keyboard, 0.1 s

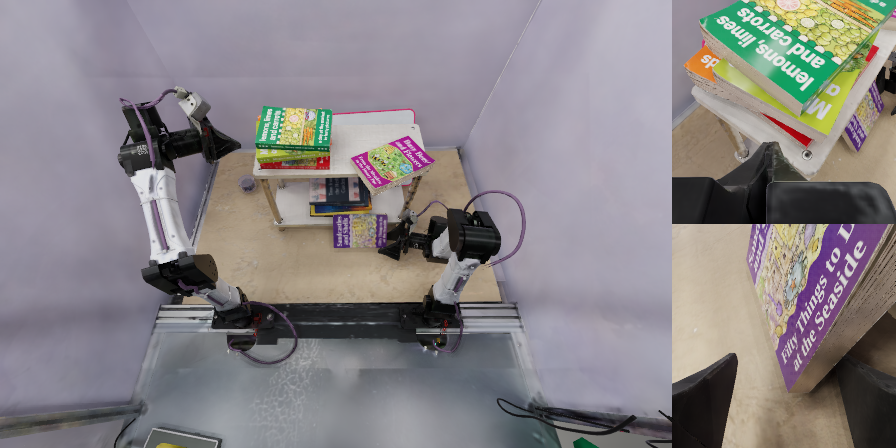R 167 914 435, -96 13 26, 29 36 88, 74. L -264 516 533, 78 23 58, 60 -1 -80, 0. Camera 952, -1 87 49, 100 1 0

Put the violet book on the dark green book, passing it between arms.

R> a1 s3 k1 x27
